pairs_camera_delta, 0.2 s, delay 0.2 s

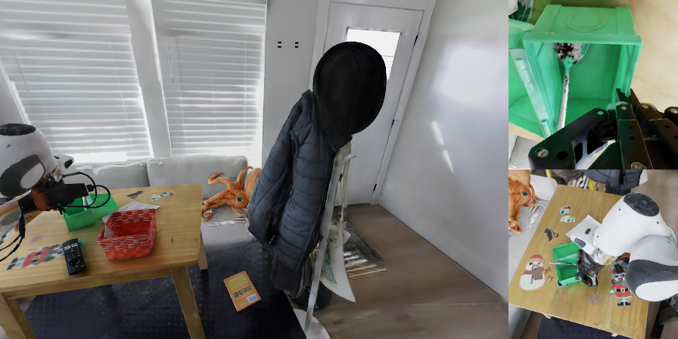R -671 142 715, -29 70 65, -72 29 -63, 3. Camera 478, 1 -92 -39

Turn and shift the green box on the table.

position x=-7 y=-6 z=-11 rotation rx=-0.1 ry=-0.1 rz=+0.0 grip=-3
